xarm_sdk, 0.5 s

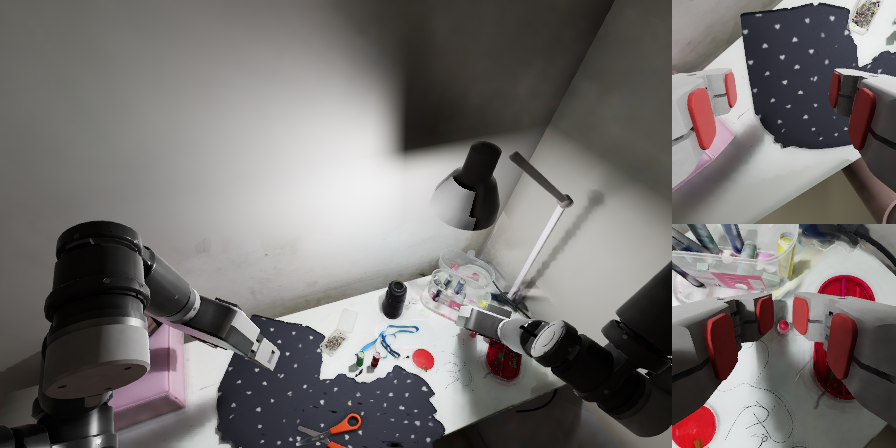R 439 -358 30, 48 -21 -85, -43 -90 -2, 24. L 338 169 133, 20 -7 -98, -37 -93 -1, 105. Base. Camera 77 -1 757, 69 -2 -72, -1 -100 1
right.set_servo_cartesian([438.9, -358.0, 29.9, -178.8, -31.8, -26.2])
right.set_gripper_position(193)
left.set_servo_cartesian([337.9, 169.3, 132.8, -179.3, -11.9, -22.1])
left.set_gripper_position(840)
base.move(0.0, 0.0, 0.0)

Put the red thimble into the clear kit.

right.set_servo_cartesian([438.5, -357.5, 25.0, -178.8, -31.8, -26.2])
right.set_gripper_position(192)
left.set_servo_cartesian([337.9, 169.2, 132.8, -179.3, -11.9, -22.1])
left.set_gripper_position(846)
